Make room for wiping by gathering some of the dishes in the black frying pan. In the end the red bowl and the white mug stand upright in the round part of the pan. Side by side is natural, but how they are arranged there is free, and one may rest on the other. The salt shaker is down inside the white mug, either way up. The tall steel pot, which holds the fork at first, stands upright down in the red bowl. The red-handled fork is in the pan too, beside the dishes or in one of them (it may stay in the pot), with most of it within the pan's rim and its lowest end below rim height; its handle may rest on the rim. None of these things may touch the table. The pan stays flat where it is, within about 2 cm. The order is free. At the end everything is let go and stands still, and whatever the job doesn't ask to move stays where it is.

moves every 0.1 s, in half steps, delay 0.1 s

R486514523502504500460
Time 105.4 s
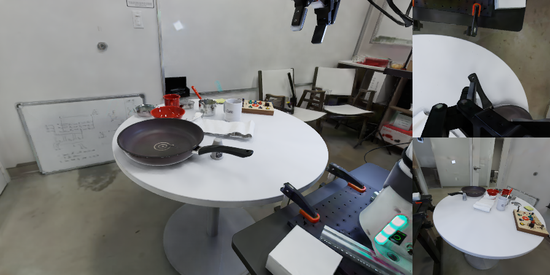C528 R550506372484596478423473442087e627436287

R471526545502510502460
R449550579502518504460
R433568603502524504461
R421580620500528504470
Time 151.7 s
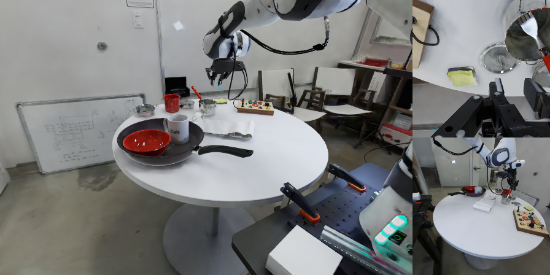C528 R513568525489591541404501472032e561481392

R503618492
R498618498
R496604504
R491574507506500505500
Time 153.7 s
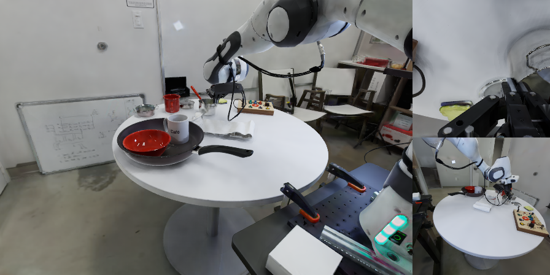C528 R513590524488590542404500472005e560493394

R500460496
R500426496
R500394496
R503384492
R505390487
R510422479494500495495
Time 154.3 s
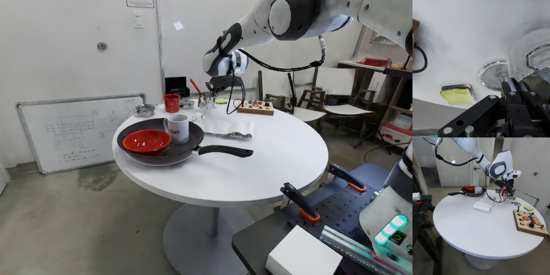C528 R511578527486589544404499472005e561488394

R513452475495500493495
R513474475495498493495
R513484475497498494495
R512482477497498494495
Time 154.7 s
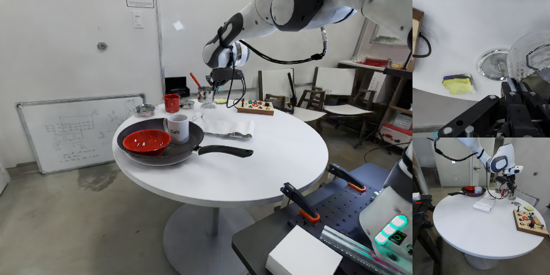C528 R512575526486589543404498473005e561485393

R510478479497498494495
R510476483
R510484485
R513496487
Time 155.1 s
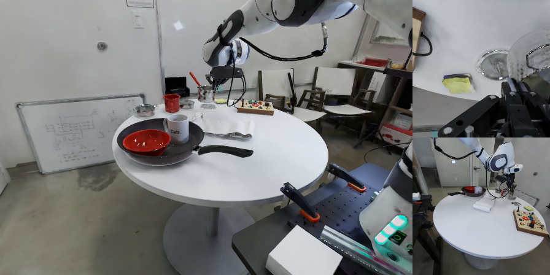C528 R512571524487590542404500472005e561482392

R511504491
R508510497
R502508500
R498504504
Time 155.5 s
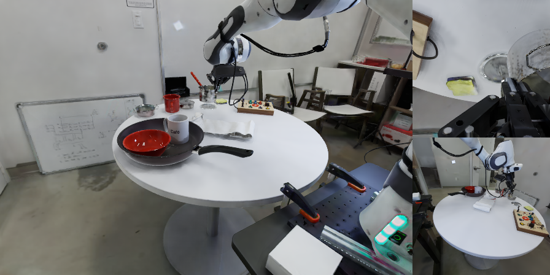C528 R514572523489591541404501472005e561479391

R495500506
R495500506
R497500506
R497500508
R497500508
R497500508
R497500506
R497502506
R497502506
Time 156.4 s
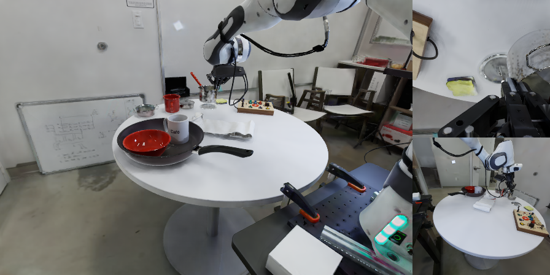C528 R513572523489590541404501472005e561479391

R500504504
R500504504
hold
hold
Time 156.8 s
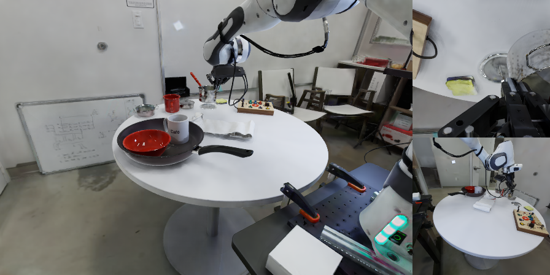C528 R513572523489590541404501472005e561480392

hold
hold
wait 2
R499470494
R495442487
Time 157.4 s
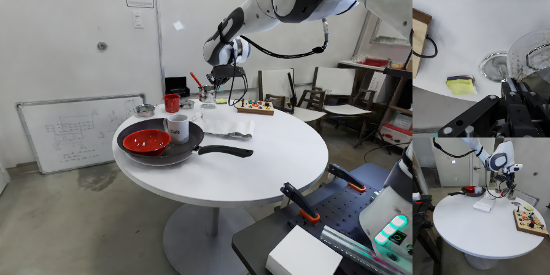C528 R513572524489590542404501472005e561479391

R475426447
R456420405498498500495
R440440363496496500495
R435462334
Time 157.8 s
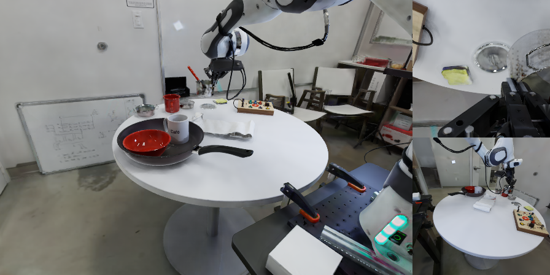C528 R508563521487590542405500470005e559474388

R441478323498498500495
R449488318
R455490318498500498495
R459488321498500500495
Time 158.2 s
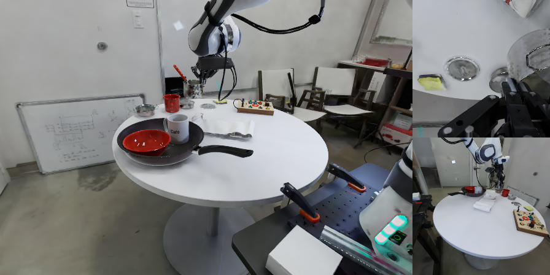C528 R494560500486590541406501467005e554461377

R459486323500498500495
R458484325
R458486325500498502495
R456486326
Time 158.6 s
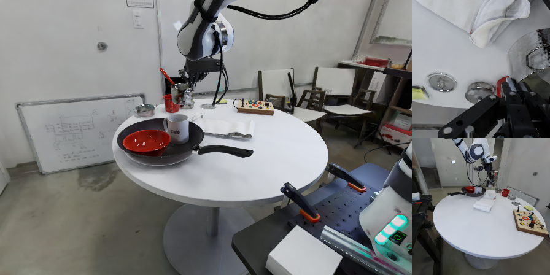C528 R482559475486590541407502464005e550451363

R456486328500498504495
R456486330
R456486332500498504495
R453488334
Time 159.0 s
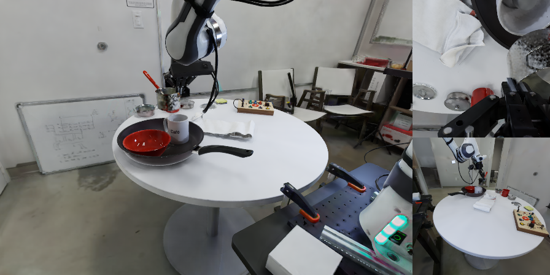C528 R472558455485590541408502462005e548446352

R455496336498498504495
R455506338
R467546360498498504495
R477580381
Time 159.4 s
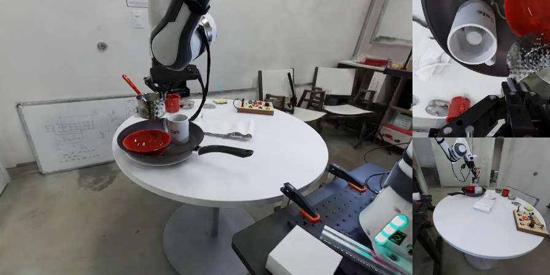C528 R461558433484590540409502459005e545444341

R496618425
R508644463
R514638485
R511622491
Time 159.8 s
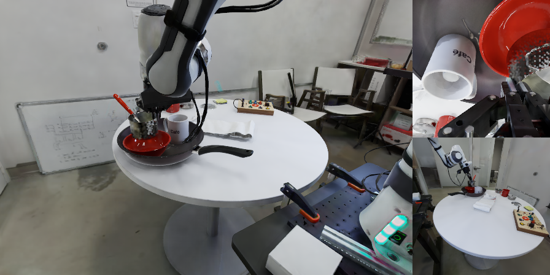C528 R458574422484590540409503458005e539448337

R503584492497502506495
R495550491497502506495
R491526491497504508495
R493518489497504508495
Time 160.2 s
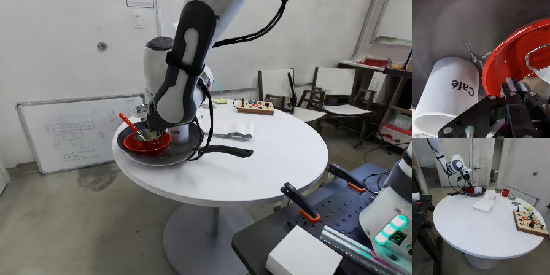C528 R460587422485590541409504458005e533456339

R496514485497504508514
R498514486495504506512
R499514486495504506511
R502512484495504506500
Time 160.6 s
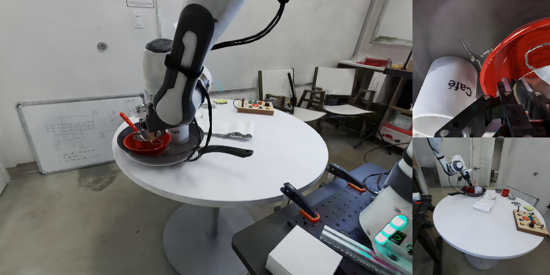C528 R459588422484590541409503458016e532457339

R502510484495504506500
R502510484495504506500
R503508486496502504500
R505506488
